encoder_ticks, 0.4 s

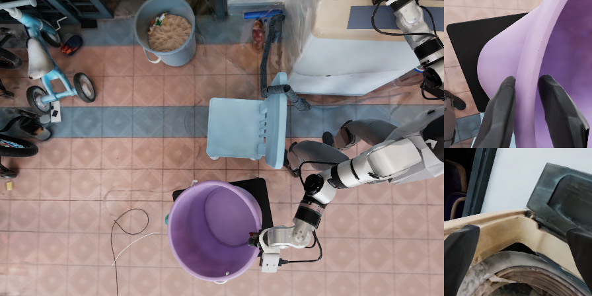R joints -49 -15 -3 36 -5 -12 1, 473 -140 907, 98 13 16, 8 -95 31, 83. L joints -8 45 135 25 -49 63 60, -114 516 785, -13 47 -88, 49 80 35, 22. Camera 138 462 1704, 7 3 -100, -42 -91 -6
1492,1882,2018,2454,1986,1916,2065,83,1960,2557,3582,2334,1488,2760,2736,22

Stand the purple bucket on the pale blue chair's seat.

1492,1882,2018,2454,1986,1916,2065,83,1893,2560,3614,2212,1422,2859,2770,0
